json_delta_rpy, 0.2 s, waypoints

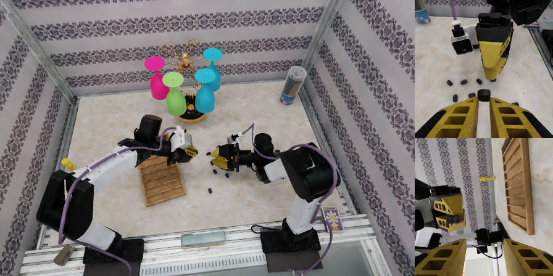R 283 -58 131, 10 99 -10, -11 -9 -99, 37. L 288 18 170, 5 -88 -47, -100 -7 3, 10. Camera -127 -14 933, 53 -2 -85, -5 -100 0

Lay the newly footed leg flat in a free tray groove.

{"right": {"position": {"x": -17.4, "y": -59.4, "z": -24.2}, "rotation": {"roll": -17.9, "pitch": -14.6, "yaw": -5.5}, "grip": 0.40}, "left": {"position": {"x": -7.3, "y": 25.9, "z": 21.0}, "rotation": {"roll": -11.9, "pitch": 15.8, "yaw": 8.9}, "grip": 0.03}}
